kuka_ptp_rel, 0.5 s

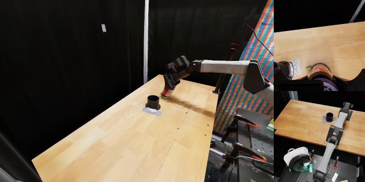R joints -4 151 142 -35 0 0, 647 -50 87, 73 -6 -68, -8 -100 0, 66. Camera 358 652 474, 56 -66 -49, -77 -64 -1

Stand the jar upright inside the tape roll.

PTP_REL {A1 -0.07, A2 -0.37, A3 -0.88, A4 0.63, A5 -0.11, A6 -0.02}
GRIP(27.1)
